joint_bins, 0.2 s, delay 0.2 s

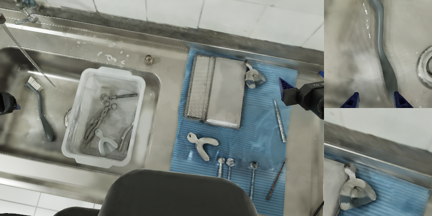R joints -18 -47 -27 -131 -61 92 -83, 433 -319 316, 75 22 -62, 28 -96 0, 103. L joints -25 116 -48 -112 103 38 58, 311 457 164, 28 -1 -96, 30 -95 10, 33. Camera 135 -4 935, 28 3 -96, 11 -99 0

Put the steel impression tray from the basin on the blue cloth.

128 128 128 128 128 128 128 255 128 128 128 128 128 128 128 83
